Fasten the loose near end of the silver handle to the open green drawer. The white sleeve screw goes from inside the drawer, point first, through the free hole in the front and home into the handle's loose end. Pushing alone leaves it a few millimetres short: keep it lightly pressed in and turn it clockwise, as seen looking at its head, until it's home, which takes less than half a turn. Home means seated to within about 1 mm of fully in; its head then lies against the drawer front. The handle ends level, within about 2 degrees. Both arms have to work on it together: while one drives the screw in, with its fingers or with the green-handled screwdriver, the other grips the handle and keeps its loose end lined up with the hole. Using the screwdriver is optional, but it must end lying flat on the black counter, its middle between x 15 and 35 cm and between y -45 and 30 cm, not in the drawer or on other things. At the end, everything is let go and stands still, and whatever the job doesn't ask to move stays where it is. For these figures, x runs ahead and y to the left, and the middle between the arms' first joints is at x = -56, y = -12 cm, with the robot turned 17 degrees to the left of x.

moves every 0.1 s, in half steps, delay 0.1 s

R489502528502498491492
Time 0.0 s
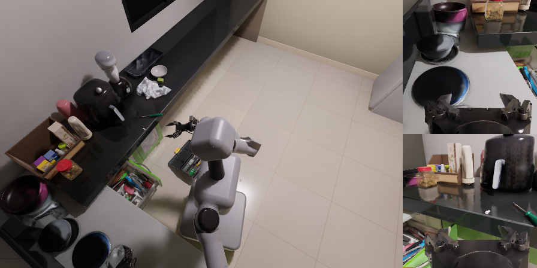C559 R436801436404528500501501600088e587811407 L388803252436558551561497579088e525760197

R478506554501496483492
R477500563504496484494e482448616
R477504563501496483489e497410626
R477512569502494479490
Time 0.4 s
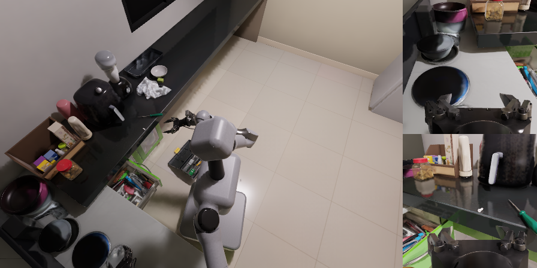C559 R432802444408538497497501600079e584804423 L388803252436558551561497579088e525760197

R479512564503496482493
R480508566503498482489e477406586
R479510569502496479490e470390588
R480506566505496482493
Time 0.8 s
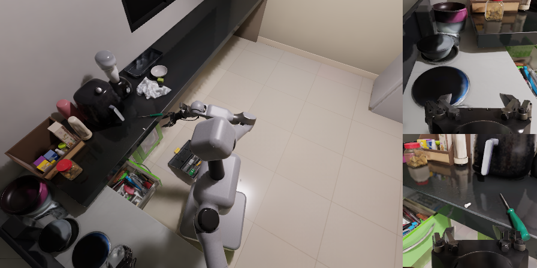C559 R427804456414550494493500600067e579785443 L388803252436558551561497579088e525760197

R482510566503498482489
R479508564501496481490e454412555
R479504563501496483493e453414547
R489504541502500491500
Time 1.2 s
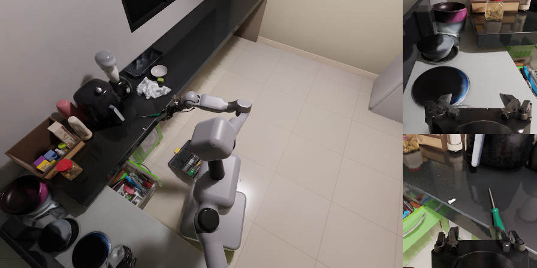C559 R423805468421561492489500599055e571768456 L388803252436558551561497579088e525760197

R493506531502500491491
R490504530502498491491
R489502532502498491493
R493506527500500492500e477464513
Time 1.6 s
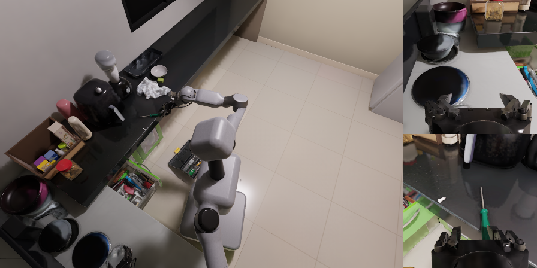C559 R420805475425566491488499599046e565760460 L388803252436558551561497579088e525760197

R494506521e482468509
R495502518501498496500
R496502516
R494498516501500496500
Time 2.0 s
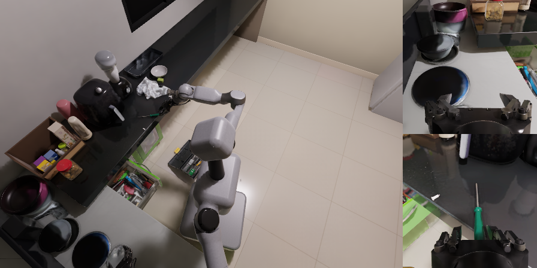C559 R419806478428569491487500599045e561755462 L388803252436558551561497579088e525760197

R496502516
R495500512501498498500
R498502507
hold
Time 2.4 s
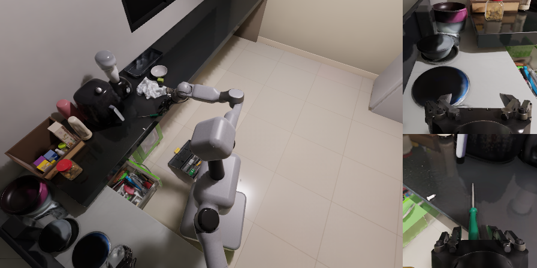C559 R418806481430571491486500599045e559753463 L388803252436558551561497579088e525760197

hold
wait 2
R489516497499502498500
R480526495
R486522496
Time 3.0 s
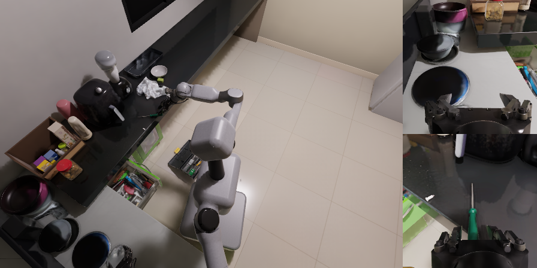C559 R416808481430571491487500599045e557752464 L388803252436558551561497579088e525760197

R489518499500502500491
R485516500500502500491
R487516498500500500494
R490512501
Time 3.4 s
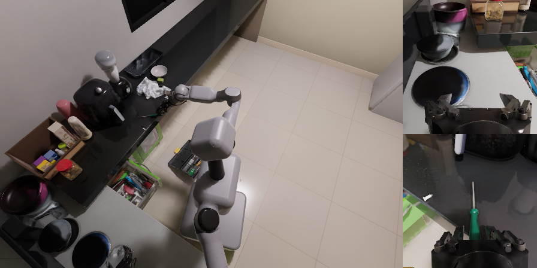C559 R413811480430571491487500599038e554749465 L388803252436558551561497579088e525760197

R496508501
R494508500
R489508499
R492510500
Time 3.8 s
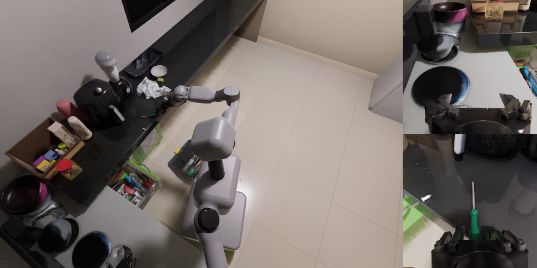C559 R412813480430571491487500599037e553748465 L388803252436558551561497579088e525760197

R496506501500500500495
R498506501500500500495
R498502501500500500465
R498502501500500500467
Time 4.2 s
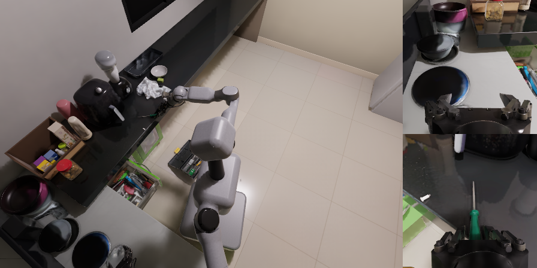C559 R411814480430571491487500599028e551747465 L388803252436558551561497579088e525760197

R498500501500502500479
R500500500500502500483
R502500499500500500483
R502500499500500500483
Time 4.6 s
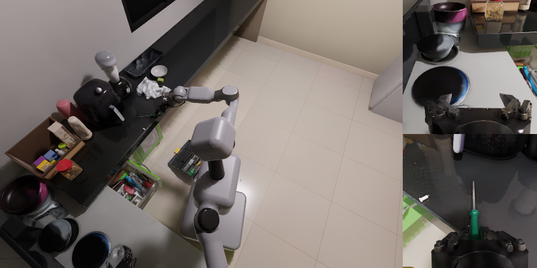C559 R411814480430571492488500599018e551747465 L388803252436558551561497579088e525760197

hold
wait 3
R498492501
R498484501
R485478506
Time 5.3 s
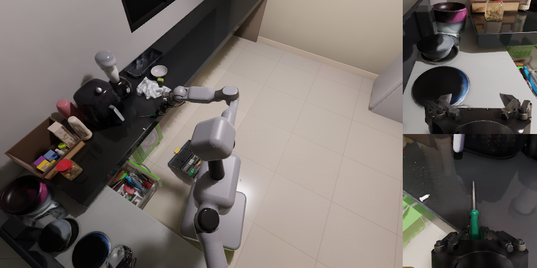C559 R411814480430571492488500599018e551747466 L388803252436558551561497579088e525760197

R474476512
R464482521
R461490524
R473498521
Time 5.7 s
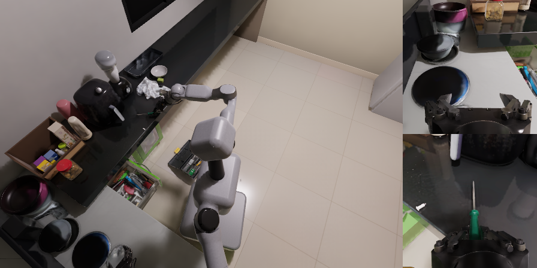C559 R406810482430571491488500599018e547744466 L388803252436558551561497579088e525760197

R480504516
R481508514
R481506512
R486506510
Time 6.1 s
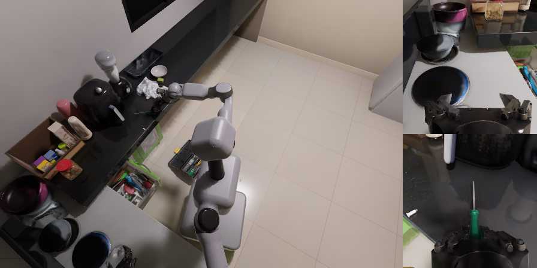C559 R402811485430571492488500599018e541741467 L388803252436558551561497579088e525760197

R490502507
R493506504e483482499
R490510503e481482499
R493508506
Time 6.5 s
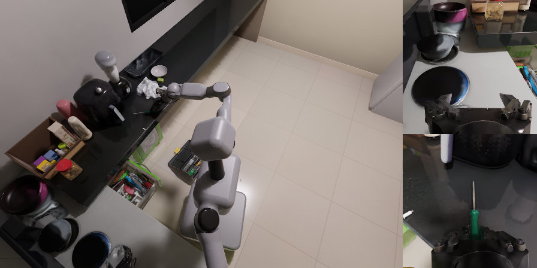C559 R400813486430571491488500599018e538739467 L388803252436558551561497579088e525760197

R495506504
R496508501
R498504501
hold
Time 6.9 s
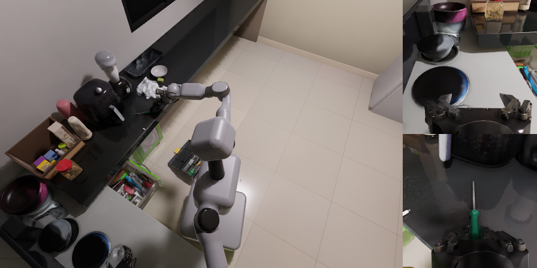C559 R399814487430571491488500599018e536739467 L388803252436558551561497579088e525760197

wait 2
R498500501500498500517
R498500501500498500517
R498500501500500500514
R499500498500500500505
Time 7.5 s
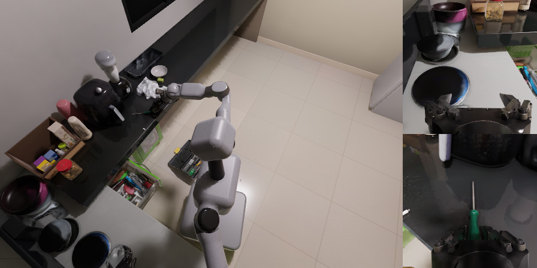C559 R399814487430571491488500599031e536738467 L388803252436558551561497579088e525760197

hold
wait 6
R500488500 L489500528499502498492
R502478501 L481498558498502494492
R501470502 L479496577496506493494
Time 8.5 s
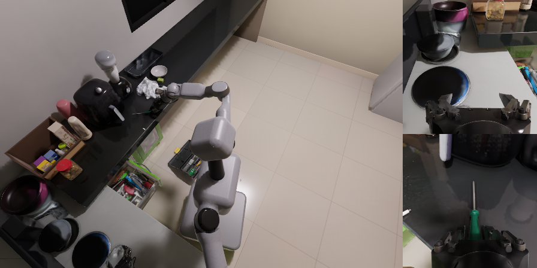C559 R399813487430571491487500599034e536738467 L387803255437559550560497580084e523759196

R501480502 L489496549497504497500e462466490
R498476494500504500500 L489498547499504498493e460460493
R503470489499508496500 L483504555496504495493
R499458484499508498500 L480500575496506493495
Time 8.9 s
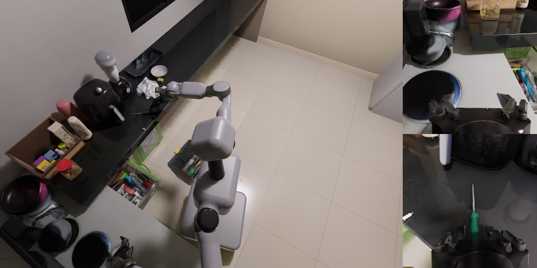C559 R400809486431572493490500599034e538738467 L383803266440562550562496579078e513754195

R497472490 L489498547
R497490482498508499500e501484498 L486494546499504498492
R500500477498514494500e499480498 L481496556498502494492
R498500465500514492500 L478498573496504495494e421478507
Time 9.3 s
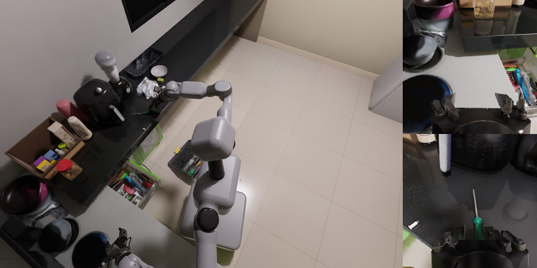C559 R400805484432573496497502600034e539737467 L380803277443565550563495577071e502752194

R497498476499508496500 L486498544e454482505
R498498478499508498500 L488500543499504496492
R498498478499514496500 L481500556498504492493
R496498466498514494500e484464494 L478498573501504498495
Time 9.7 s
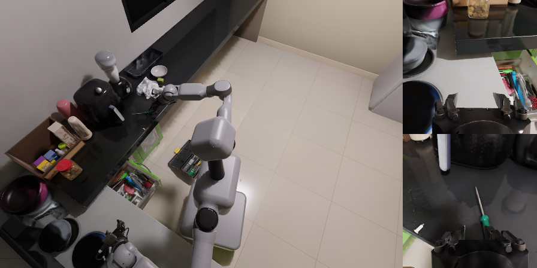C559 R400806479435576502506503600034e538735466 L376802287446567551565494576063e491749195

R498500478501508496500e486464494 L488502543
R500498494 L498502515
hold
hold
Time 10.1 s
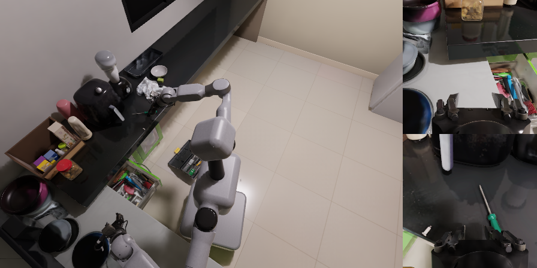C559 R400806475437578505511503599034e536730466 L374802295447568552565493575061e482748197

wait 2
R499500490499508496496 L489498528497502497492
R498502478498514492500 L481496556493504492492
R494500464498512492500 L480494573492506488495
R498500478499508496500e480456487 L479492542491502492500e436436531
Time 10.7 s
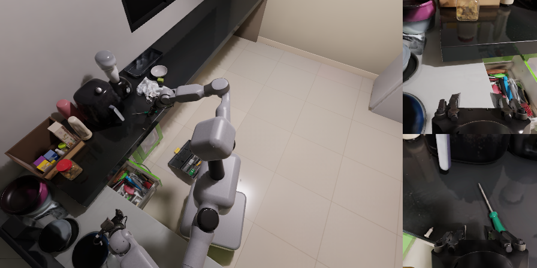C559 R400806473440580508518503598031e534727465 L373803302451570552566491574054e475745200

R498500478499508496500e477446484 L476490538491504498492
R501502477500514494500 L477500550496502495492
R499500467500514494500 L477498569496504495495
R500502477499508496500e474458483 L484500538e460454535
